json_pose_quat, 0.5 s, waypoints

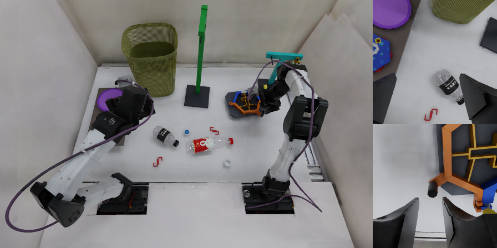R 377 -340 100, -3 37 -93, 100 5 -1, 35. L 271 236 263, 83 18 -53, 29 -95 12, 90. Camera -190 44 943, 50 -1 -87, -1 -100 0
{"right": {"position": [0.377, -0.340, 0.100], "rotation": [0.143, -0.677, -0.711, -0.127], "gripper": 0.035}, "left": {"position": [0.271, 0.236, 0.263], "rotation": [0.018, -0.861, -0.157, -0.483], "gripper": 0.090}}

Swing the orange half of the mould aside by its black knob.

{"right": {"position": [0.380, -0.341, 0.061], "rotation": [0.139, -0.682, -0.707, -0.127], "gripper": 0.036}}
